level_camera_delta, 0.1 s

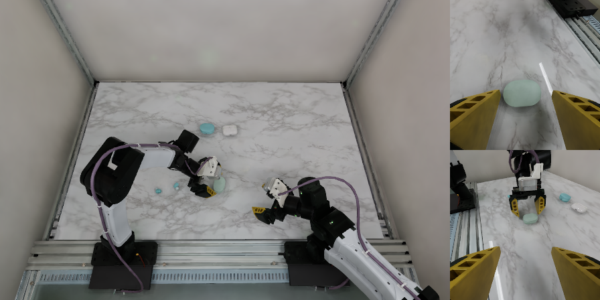R 122 843 315, -79 47 39, 44 0 90, 79. L -17 921 397, 76 62 -22, -25 -4 -97, 76. Camera 956, 1 86 50, 100 -1 0

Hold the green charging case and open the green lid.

R500500500500500500501 L499485507503499499501
